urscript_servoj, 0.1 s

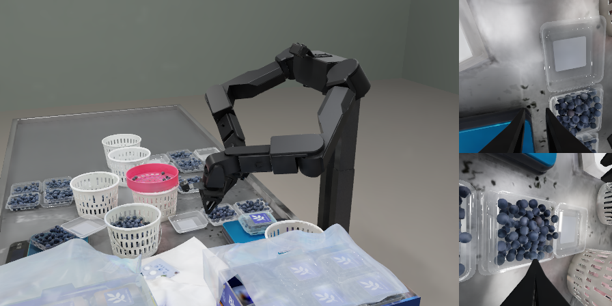R joints -65 9 110 -85 -31 -5 45, 438 94 81, 49 38 -79, 83 7 55, 0. L joints 54 -34 -66 71 76 24 -69, 538 226 100, 12 -18 -98, -11 -98 16, 23. Camera 997 1681 858, -33 -88 -34, -94 35 0
servoj([-1.1416, 0.1641, 1.9147, -1.4834, -0.5459, -0.0880, 0.7861]) # right
rq_move(255) # right
servoj([0.9450, -0.5995, -1.1555, 1.2346, 1.3262, 0.4187, -1.2040]) # left
rq_move(197) # left

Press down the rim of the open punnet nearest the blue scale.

servoj([-1.1904, 0.1927, 1.9818, -1.5096, -0.4449, -0.0298, 0.7191]) # right
servoj([0.9658, -0.4863, -1.1521, 1.0521, 1.3353, 0.4294, -1.1912]) # left
rq_move(194) # left
